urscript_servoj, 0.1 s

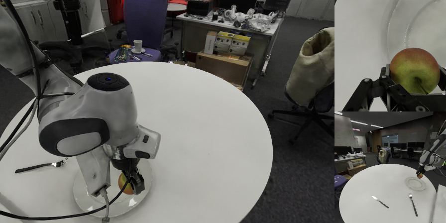R joints -23 9 -6 -151 5 162 -8, 377 -221 96, 3 -1 -100, 44 90 0, 67. Camera 156 -454 610, 68 37 -63, 49 -87 2
servoj([-0.4046, 0.1559, -0.1101, -2.6292, 0.0913, 2.8300, -0.1457])
rq_move(61)

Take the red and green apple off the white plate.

servoj([-0.5035, 0.2740, -0.1367, -2.4458, 0.1211, 2.7323, -0.2946])
rq_move(177)
